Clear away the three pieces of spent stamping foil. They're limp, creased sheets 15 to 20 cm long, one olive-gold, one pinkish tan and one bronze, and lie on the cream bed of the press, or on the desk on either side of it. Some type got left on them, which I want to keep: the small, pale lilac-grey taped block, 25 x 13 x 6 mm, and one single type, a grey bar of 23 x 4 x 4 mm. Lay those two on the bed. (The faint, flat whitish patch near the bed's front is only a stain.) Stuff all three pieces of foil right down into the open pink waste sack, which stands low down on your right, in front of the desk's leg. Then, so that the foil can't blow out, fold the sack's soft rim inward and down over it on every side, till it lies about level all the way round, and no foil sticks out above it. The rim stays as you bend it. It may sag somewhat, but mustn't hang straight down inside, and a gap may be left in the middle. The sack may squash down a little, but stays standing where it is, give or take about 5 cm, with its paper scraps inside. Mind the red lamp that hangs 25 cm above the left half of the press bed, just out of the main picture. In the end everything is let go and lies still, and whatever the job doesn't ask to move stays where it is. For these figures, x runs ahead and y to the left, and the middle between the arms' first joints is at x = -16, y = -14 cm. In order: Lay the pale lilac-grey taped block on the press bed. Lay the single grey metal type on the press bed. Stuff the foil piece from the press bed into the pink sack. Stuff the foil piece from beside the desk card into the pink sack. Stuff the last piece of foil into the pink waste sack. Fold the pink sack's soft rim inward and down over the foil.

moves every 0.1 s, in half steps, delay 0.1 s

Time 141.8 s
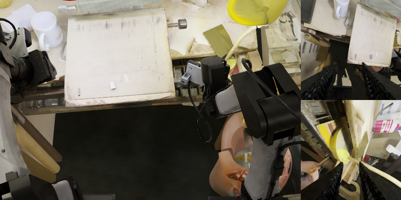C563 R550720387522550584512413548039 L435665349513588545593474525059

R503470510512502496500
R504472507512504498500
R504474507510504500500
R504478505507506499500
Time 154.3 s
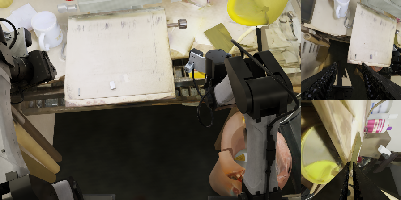C563 R554721403525534591507406533008 L435665349513588545593474525059

R500498500500500500495
hold
hold
hold
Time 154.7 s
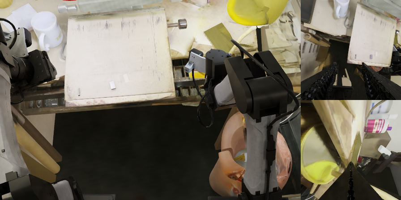C563 R554721403525534591507406534000 L435665349513588545593474525059

R500498500500500500504
hold
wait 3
R499498498500500500522
R499500496500500500522
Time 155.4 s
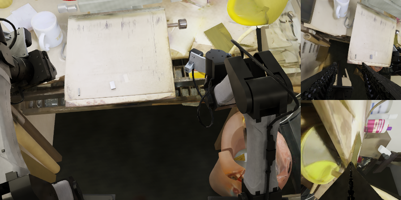C563 R554721403525534591507406534004 L435665349513588545593474525059

R496498495500500500528
R496496495500500500515
R494504499485504504515
R495510504469510510508
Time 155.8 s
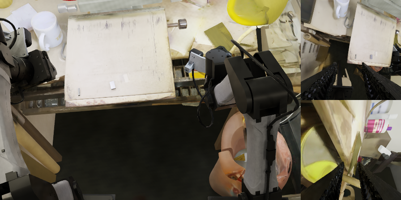C563 R554721403525535590507406534037 L435665349513588545593474525059

R493506511459516516512
R493492516456518518509
R494498508451520519513
R495514494444520520508
